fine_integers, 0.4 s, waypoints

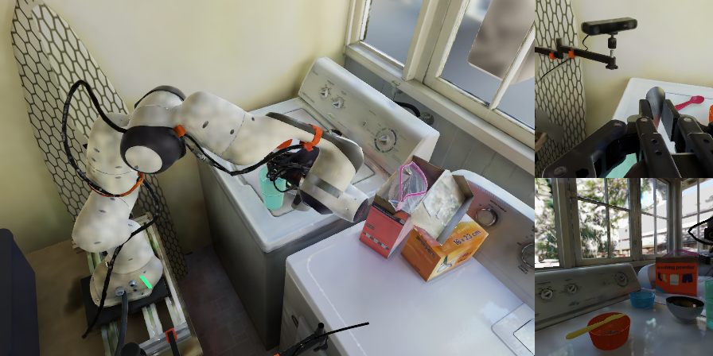R 470 -18 204, -23 96 -14, 97 24 3, 17. Camera 90 -729 899, 33 63 -70, 89 -46 0
46963,-1795,20350,-11029,-14459,-10012,1694

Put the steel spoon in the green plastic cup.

46711,-2280,17137,-11167,-14556,-9877,43
